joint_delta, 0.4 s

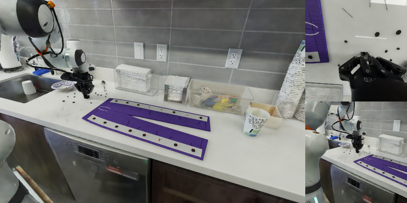R joints 24 33 12 -100 -9 133 24, 551 380 13, 1 0 -100, -27 96 0, 16. Camera 28 -467 481, 74 47 -49, 55 -84 1

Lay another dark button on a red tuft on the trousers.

R497483501496504482495484
